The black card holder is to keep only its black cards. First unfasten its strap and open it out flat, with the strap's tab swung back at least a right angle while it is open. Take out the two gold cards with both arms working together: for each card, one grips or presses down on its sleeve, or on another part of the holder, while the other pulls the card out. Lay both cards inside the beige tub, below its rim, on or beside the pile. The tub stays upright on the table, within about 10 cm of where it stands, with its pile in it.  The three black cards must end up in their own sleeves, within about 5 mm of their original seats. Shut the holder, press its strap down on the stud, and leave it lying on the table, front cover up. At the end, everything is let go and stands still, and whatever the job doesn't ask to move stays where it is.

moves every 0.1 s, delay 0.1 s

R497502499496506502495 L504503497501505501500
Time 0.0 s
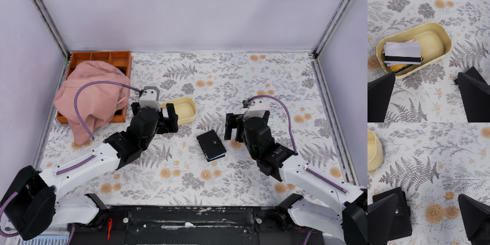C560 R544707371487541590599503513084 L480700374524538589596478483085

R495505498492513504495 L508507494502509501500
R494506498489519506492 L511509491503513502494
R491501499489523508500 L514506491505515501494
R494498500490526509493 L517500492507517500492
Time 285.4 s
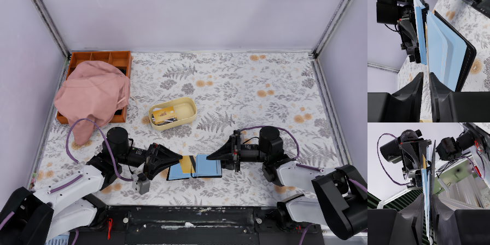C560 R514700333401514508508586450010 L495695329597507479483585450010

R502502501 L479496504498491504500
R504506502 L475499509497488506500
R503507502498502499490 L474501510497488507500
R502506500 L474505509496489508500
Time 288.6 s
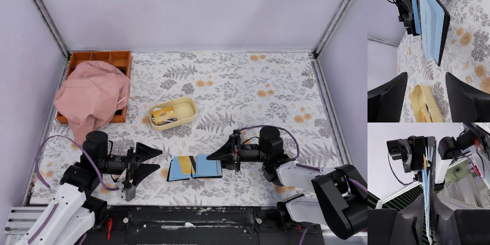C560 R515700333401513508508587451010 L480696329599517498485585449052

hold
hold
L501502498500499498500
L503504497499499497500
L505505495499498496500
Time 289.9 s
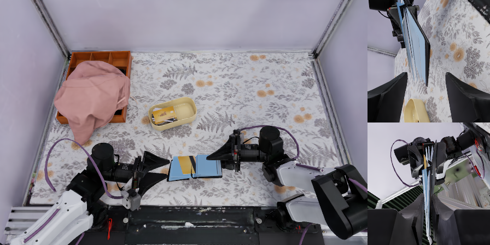C560 R515700333401513508508587451010 L486700323599512491485583447052

L524493512502493497500
L524492513502493496500
L523492513502493496500
L517491512502493496500
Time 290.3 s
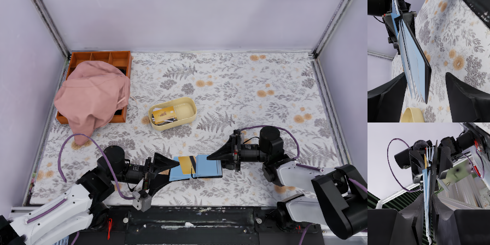C560 R515700334401514510507586450010 L493701323599513491484583446052

R496497497 L518489506502496496500
R493494495502496501490 L518486501503499495500
R492493493502495502490 L520485498503501495500
R491491490503494502490 L521483494504504494500
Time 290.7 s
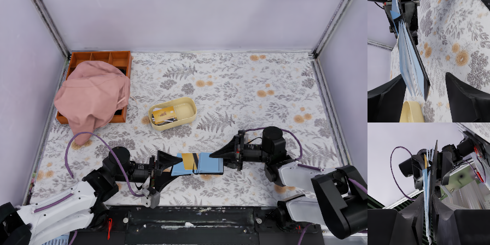C560 R518703337403516516506584447010 L495704327599515501488582444052

R490489488504492503490 L520480490504506493500
R489487486505491503490 L519477487504508492500
R488485485506489504490 L518475485505510492500
R489484486506490504490 L516475487505509492488
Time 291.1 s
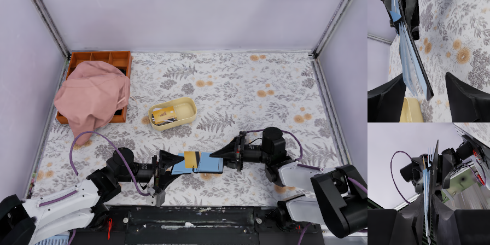C560 R518704337403518516506583445010 L497705328599516503488581443052

R490484488506491504490 L514474489504509492488
R490484488506491504490 L514474489504509493478
R490484489505492504490 L514476489503509494486
R490484489505492504490 L514476489503509494477
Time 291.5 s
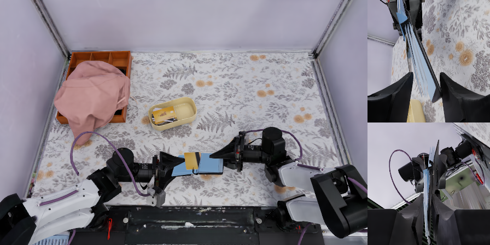C560 R518704336403518515507584446010 L497703328599514503490583445028

R490484490505492504490 L514477490502508495486
R494485496504495504490 L510478498502504495476
R495485499504497504490 L508485498500504498484
R497487502503498503490 L507490499499503499491
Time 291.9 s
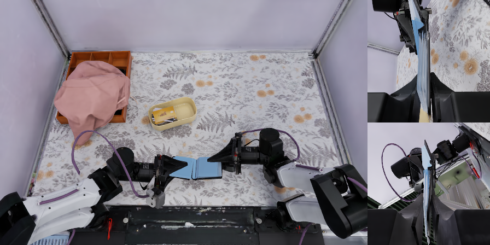C560 R516703333402517510509585448010 L500700326599511498490584447011

R497487502503498503490 L507490499500503499491
R497488502502498503490 L506490499500503499491
R497488502502498503490 L506489498500503498491
R497488502502498503490 L506489498500503499491
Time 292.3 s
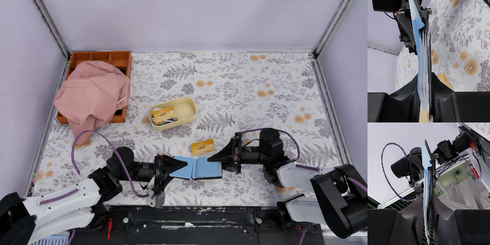C560 R516703333402516510509585448010 L499699326599511498490584447011

R497488501502498503490 L507489498500503499491
R497488502502498503490 L507490498
R497488502502498503490 L507491499
R497488501502498503490 L506490498
R497488502502498503490 L506489498
R497488502502498503490 L506490498
R497488501502498503490 L507491498
R497488501502498503490 L507491498
R497488501502498503490 L507490498
R497488502502498503490 L506490498
R497488502502498503490 L506490498
R497488501502498503490 L507490498
R497488502502498503490 L507490498
R497488502502498503490 L507491498
R497488502502498503490 L506490498
R498489501502498502490 L506492498500502499514
R498490501 L505494497
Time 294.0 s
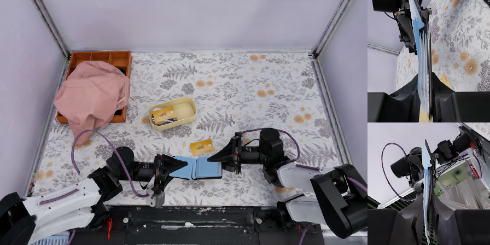C560 R516703333402516510509585449010 L499699326599511498490584447011

R498491501501498501490 L504497497500502499515
R501498500 L502498499
R501500499 L501500499501499499515
R502502499498500498490 L500503499501499500513
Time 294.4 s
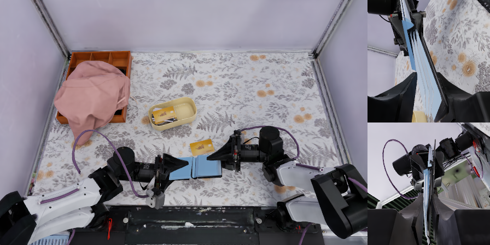C560 R515701333401514509508586450010 L500700325599511495488584447028

R502504499498501498490 L499504500501498500522
R503505499497501497490 L498502502501497499514
R502506499497501497490 L488500503502496499510
R502507500496501497490 L479495504502495499500
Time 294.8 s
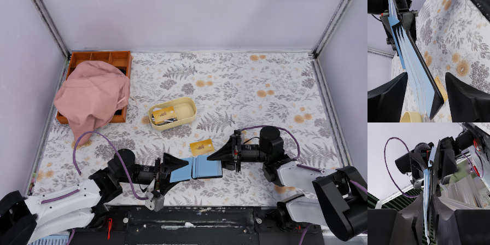C560 R515701333401515508509586450010 L499703323599513494486583446053

R502506500498501498490 L470493505502495500500
R502506501498501498490 L467494506502495501500
R502506501498501498490 L468502503499497504500
R502506500498501498490 L473508500497498505500
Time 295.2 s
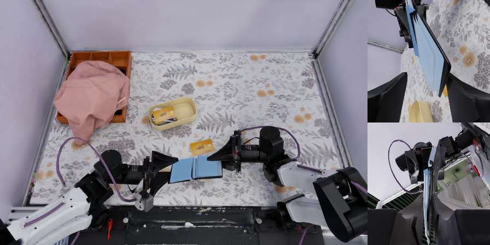C560 R515701333401515508509586449010 L491698325600509500492586450053

R502505501 L477508498497499505500
R502504501 L486506498497500504500
R501502501 L489502498498500503500
L491498500
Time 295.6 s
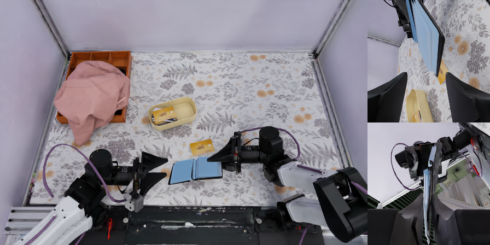C560 R515702332402516508510585448010 L484700324599512501490584447053

L490493502
L490490503
L490487502503499500500
L491485501504499499500
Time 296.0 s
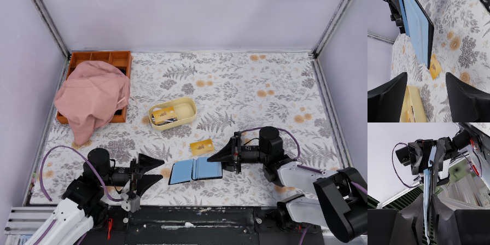C560 R515702332402517508510585448010 L481703324599514501489582444053

L493484502504499499500
L496486502504500499500
L498487502503500500500
L499486502504500500500
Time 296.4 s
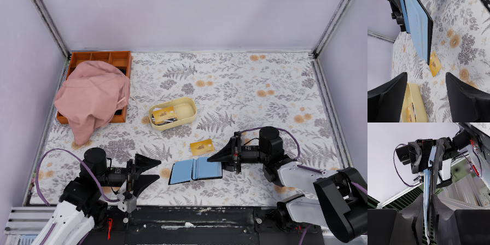C560 R515702332402516508510585448010 L479703324599514501489583445053

L499486503504499499500
L500487504504499499500
L500489504503499499500
L500492503
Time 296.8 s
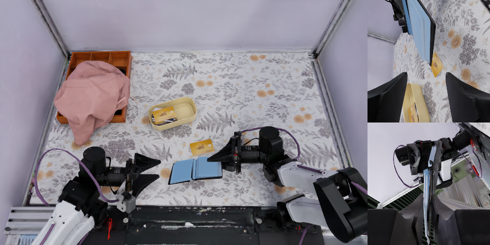C560 R515702333402517508510585448010 L478701324599514501489584446053

L500495503
hold
hold
hold
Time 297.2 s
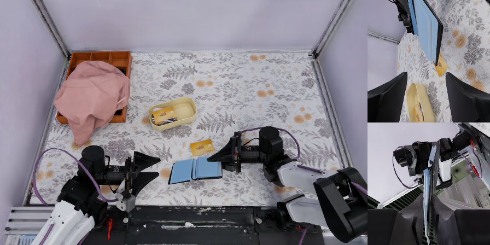C560 R515702333402517508510585448010 L478699325599514502489584447053

hold
hold
R504499502506497498490
R507498504514495496490
R510496506520493494490
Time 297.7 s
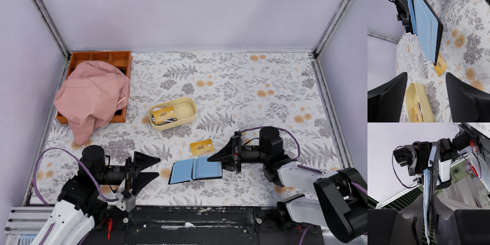C560 R516702333402517509511586450010 L478699325599514502489584447053

R510492505524490493490
R510492501524487492490
R511495497523486492490
R511497495522486492490
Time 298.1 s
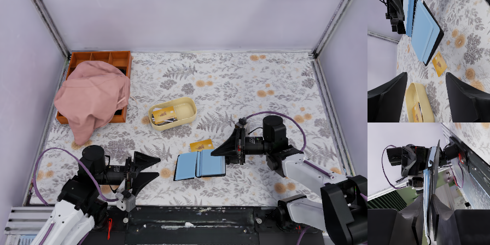C560 R519699338403523510520595476010 L478699325599514502489584447053

R512498493522486492490
R514496494522486492490
R515494495523486493490
R516495496522486493490 L502496505499498508505
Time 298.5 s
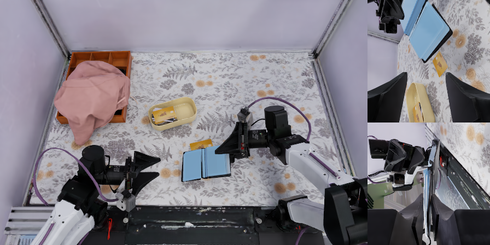C560 R522698340405530509530595499010 L479699325599514502489584448053

R516499496521485494490 L504492511499496515505
R515503496515485493490 L506490517498494522509
R515505497510485493490 L505496519497492526506
R518510500500485492490 L501506520497489529509
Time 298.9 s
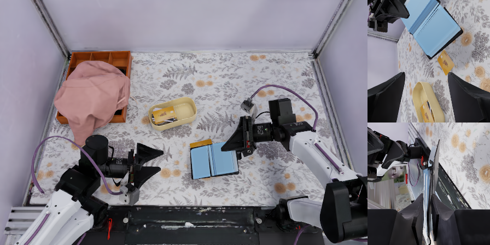C560 R527698342407537507537590524010 L481692328597523503481584448060

R522516503493485491490 L498509519497488531506
R526522506488486490490 L497511519498488531509
R529524503485486490490 L495512518498488531506
R527523500485486491490 L495516518495485528505
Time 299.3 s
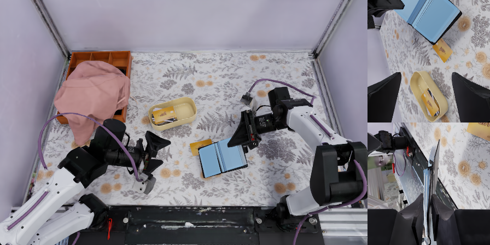C560 R533704349411546496543586527010 L485689333588546508465575445071

R524521498485487493490 L494517517492482524500
R517523496485488496490 L494519516489479520500
R513525495485490498490 L495518516487476517500
R509524495486493500490 L498519515486475515500
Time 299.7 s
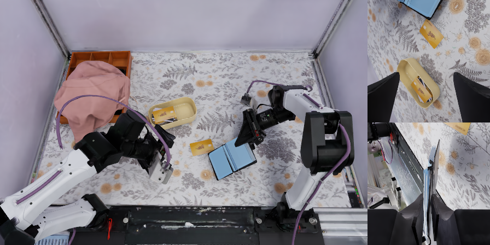C560 R540714353417553482548584524010 L487693339575565513457562435074

R507521495488495501490 L500520514486475514500
R506516495491497502490 L500520513486475513500
R505513495492498502490 L500520513486475513500
R504512496493498502490 L501519512486475512500
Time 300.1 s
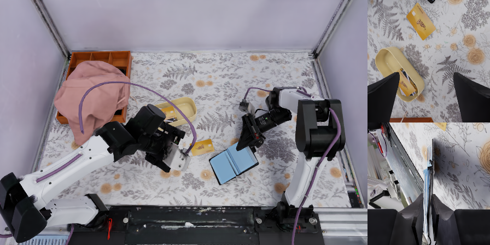C560 R543724353418552475548585521010 L490700345561578516466544417074

R504513496494499502490 L501519512486475512500
R504513496494499502490 L501519511487475512500
R504513496494499502490 L501518510487476513500
R504512495494500502490 L501518509487476513500
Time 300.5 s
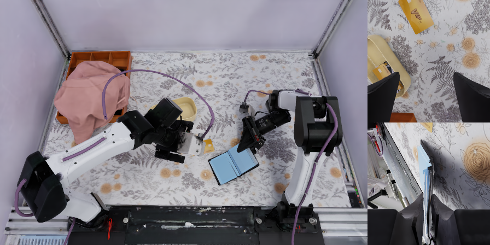C560 R544728354418552475548585521010 L493706349550585517479531407074

R504512494493500501490 L501518508486476513500
R504511494493500501490 L500519508486476513500
R503511493493500502490 L499519507486476514500
R502509492493499501490 L498519507486477514500
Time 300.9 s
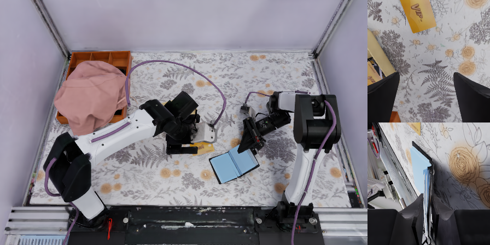C560 R545732355418552475547586521010 L497712354538591513495516401074

R502509492494498501490 L497518506486477514500
R502508492495498500515 L492512502490482512500
R503508492495498499515 L488506499494487509500
R503508492495498499514 L485500495497492507500
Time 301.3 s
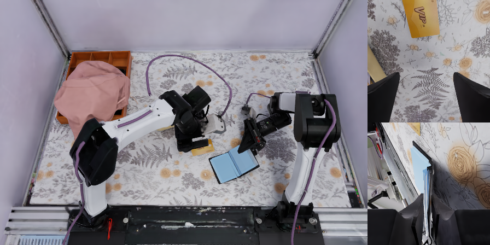C560 R546733355417550476546586520016 L500718357528596507511504401074

R501503490493498500500 L487496495499495505500
R500499491493499501500 L489496497500497504500
R499496492494500501500 L490496498501497504500
R499493495496500501500 L491496498501498503500
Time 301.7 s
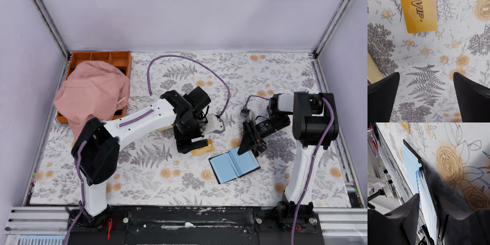C560 R546736354418551473547586519024 L498719356524597506515502401074

R499494496497500501500 L494496499
R499495498 L496495499
R504497502 L498495500
R509498506 L500495500
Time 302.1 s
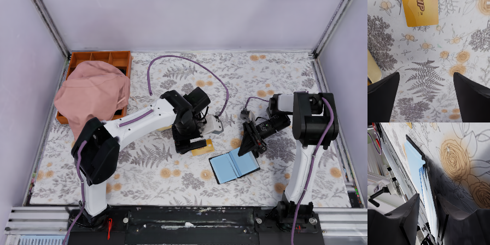C560 R546735352418549471547587516024 L496719356522597506517503401074

R513499509 L501496500
R516500510 L501497500
R516501509
R516501507
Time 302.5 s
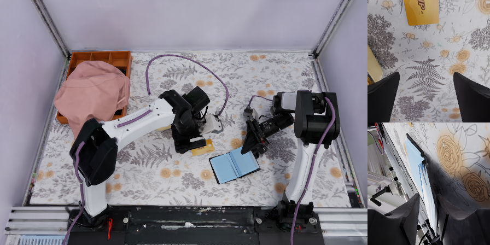C560 R549734354417548472546588515024 L496717356522597507517504401074

R516502507
R517502507
R516502506
R514501506
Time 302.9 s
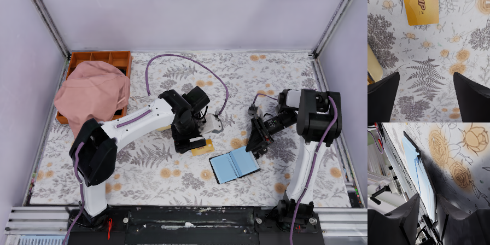C560 R555734357417548472546588516024 L496717356523597508517504401074

R512501504
R511501504
R510502504
R511502504
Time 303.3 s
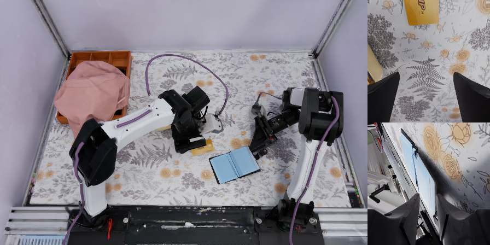C560 R558734358417548472545588516024 L496717356523597508517504401074

R509502504
R507502502
R504502501
R503503501
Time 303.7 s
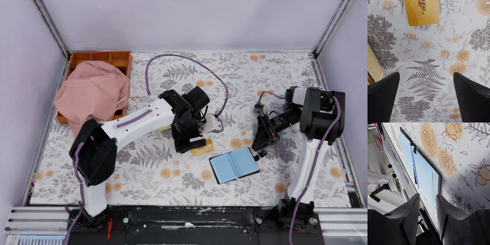C560 R559734359417548472545588516024 L496717356523597508517504401074

R502503502
R502503502 L499502499
R502503502
R501502501
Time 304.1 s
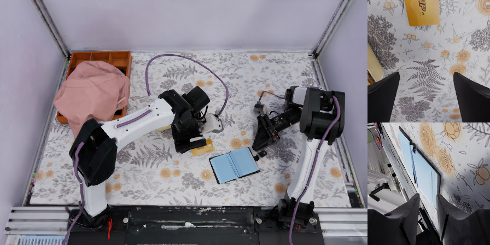C560 R560734359417548471546588516024 L496717356523597508517504401074

hold
hold
hold
R503491502
R505482503
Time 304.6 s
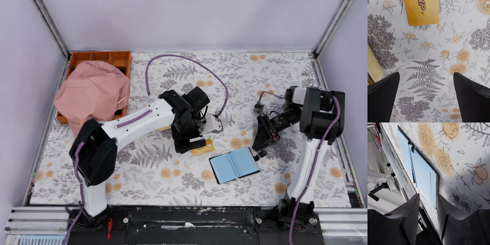C560 R560734359418549471546587516024 L496717356523597508517504401074

R506480502499503497500
R505481500497506495500
R505482498495511490500
R505482499494515487500
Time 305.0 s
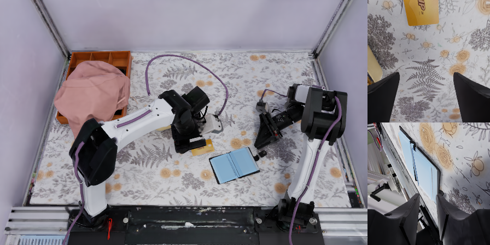C560 R562732360418550472549586513024 L496717356523597507517504401074

R506484499494518484500
R508489501494520482500
R509494502493521481500
R509496503492522481500
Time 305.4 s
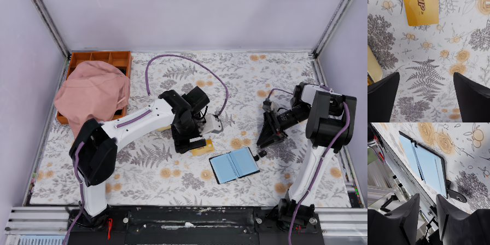C560 R564728359422559480560580501024 L496717356523597507517504401074

R510498503492522481500 L510507503499498504500
R510499503493522481500 L520514507498497508500
R510499503493522481500 L530520510497496512500
R510499503494522481500 L534525512497495515500
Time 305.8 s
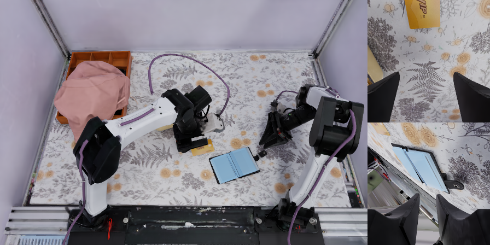C560 R567728359432572488573566481024 L501720359520598506518503402074

R509499504494522481500 L531525507497494517500
R509500503494522481500 L526522506498493517500
R507500504496518486500 L513513503499494514500
R507501503496518486500 L507513500499494513500
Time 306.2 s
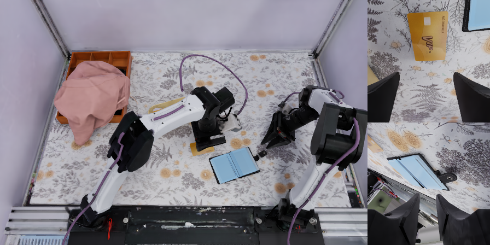C560 R570727359443582494578551464024 L513728363510599504521502402074

R507501503496518486500 L503513498499495512500
R506500502497515487500 L504510499499496510500
R506498503498515487500 L504515497500498508500
R505498503498514487500 L501515494499499507500
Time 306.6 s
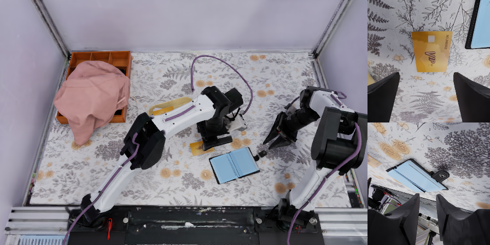C560 R572728359450587495577542452024 L515731364505600503524502403074

R503499502498514487500 L501514495500499506500
R501499501499511490500 L501511496501499505500
R502500501499513488500 L501509497501499505500
R504500501498516486500 L501505498502499504500
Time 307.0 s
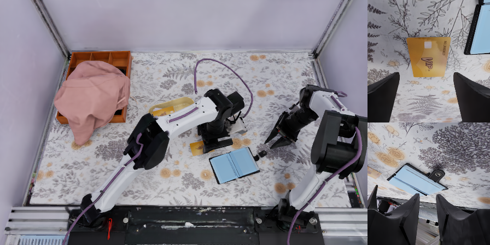C560 R574727358459591496575531442024 L515734363502600501524501403074

R505499501497519483500 L501504499502500504500
R506498502496520482500 L501504499502500504500
R507499502496521481500 L501504499501500504500
R508499502495522480500 L501504498501500503500
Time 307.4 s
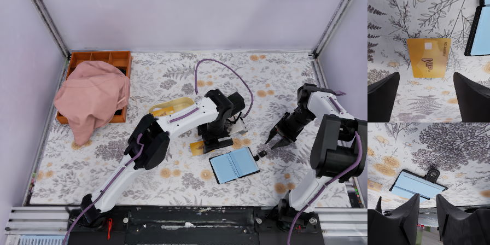C560 R575727358470595496570519431024 L516734363502600502524502403074

R508499501495522480500 L499503498
R509497500495523480500 L497500499
R507496502498518484489 L497499500
R506494503500513489489 L498499500
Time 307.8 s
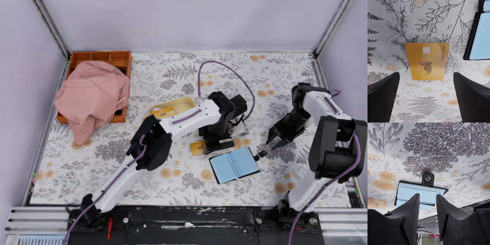C560 R576728357485598491559502420023 L516735363500600503524503403074

R504493505503508492491
R503493506504505495500
R502493507505503495500
R501493507505502496500
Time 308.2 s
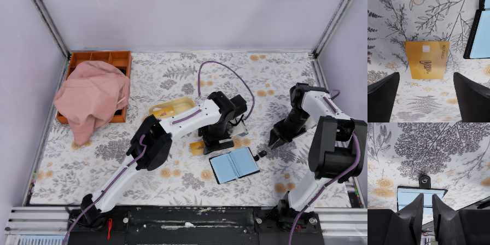C560 R578728356489599489554496416013 L516735362499600503524503403074

R501493506505502497500
R501495506504501498500
R501499504
R501501503
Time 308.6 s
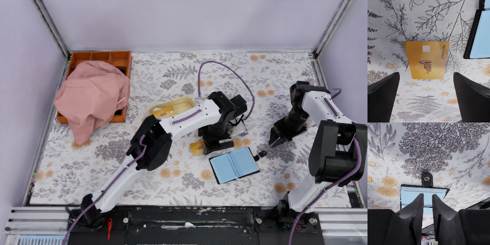C560 R578726357492599493552498415013 L516735362499600503524503403074

R500502502
R500502502
hold
hold
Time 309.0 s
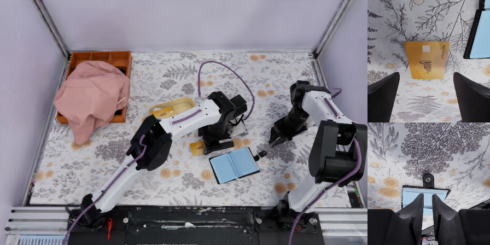C560 R578726358493600494552498415013 L516735362499600503524503403074

hold
hold
hold
R499501499
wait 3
L499505499
L498509499
L498511498
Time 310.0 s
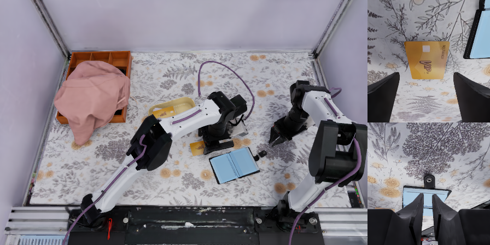C560 R578726358493600494552499415013 L515736362498600502524503403074

L498510499
L501507500
L501506501
L501506500
